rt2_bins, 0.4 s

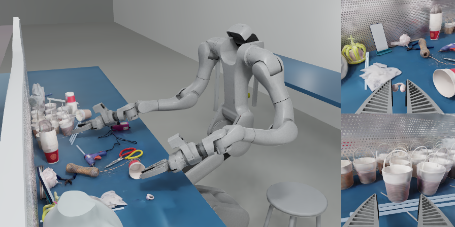R 464 -467 41, 79 -51 -35, -54 -84 0, 84. L 329 245 88, 83 -37 -43, -45 -88 -12, 28. Base. Camera 774 1458 818, -39 -85 -34, -91 42 0

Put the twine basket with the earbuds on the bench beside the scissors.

0 145 117 121 129 128 128 77 128 128 128 128 128 128 202 128 128 128
